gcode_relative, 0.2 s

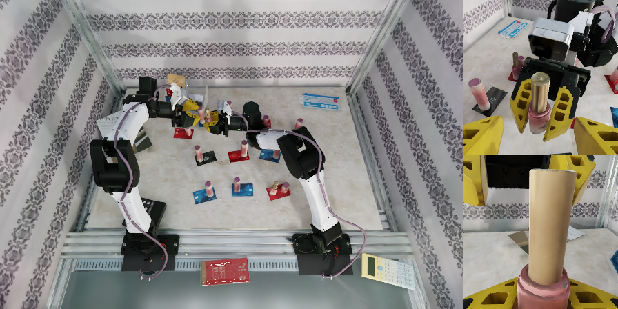R 425 110 163, 9 100 0, 100 -9 0, 23. L 420 141 225, 17 -92 -35, -97 -21 8, 50. Camera -174 0 957, 50 1 -87, 0 -100 -2

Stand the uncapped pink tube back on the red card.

T1 G91 G1 X0.0 Y0.0 Z0.0 A0.0 B0.0 C0.0 S0.0
T2 G91 G1 X0.8 Y0.1 Z-0.9 A0.0 B0.0 C0.0 S49.5
